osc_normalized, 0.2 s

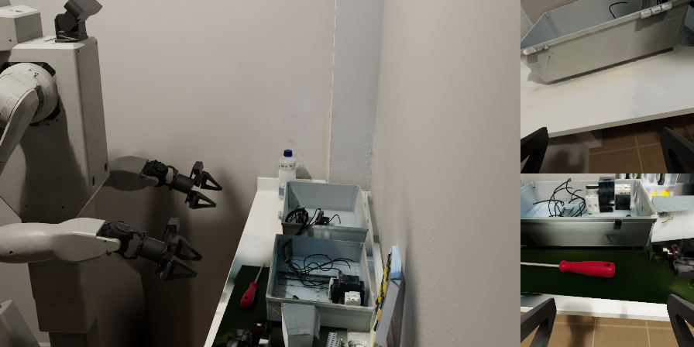R 451 -239 132, 93 2 -36, 2 -100 -2, 90. L 444 246 129, 93 -1 -35, -12 -95 -29, 89. Base. Camera 703 -1620 897, -5 94 -34, 100 6 0

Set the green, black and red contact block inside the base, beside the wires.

[0.000, 0.000, 0.000, 0.000, 0.000, 0.000, -0.98, 0.000, 0.000, 0.000, 0.000, 0.000, 0.000, -0.99, 0.035, -0.050, 0.000]
